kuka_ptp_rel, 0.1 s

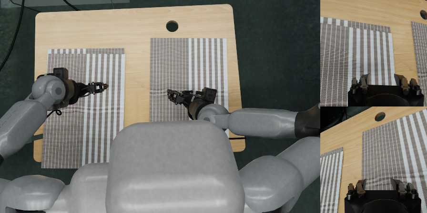R joints -19 37 -73 107 110 17 32, 373 -98 84, 50 33 -80, -9 -90 -42, 61. L joints 44 -39 21 -89 -89 39 -15, 410 180 79, 28 -41 -87, -10 -91 40, 60. Camera 38 -21 1502, 20 -1 -98, -5 -100 0

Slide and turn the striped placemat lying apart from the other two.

R: PTP_REL {A1 0.31, A2 -1.38, A3 0.13, A4 -0.61, A5 0.43, A6 -1.14, A7 -1.89}
R: GRIP(60.4)
L: PTP_REL {A1 -0.69, A2 -1.84, A3 0.27, A4 0.53, A5 -0.26, A6 0.34, A7 -1.57}
L: GRIP(59.5)
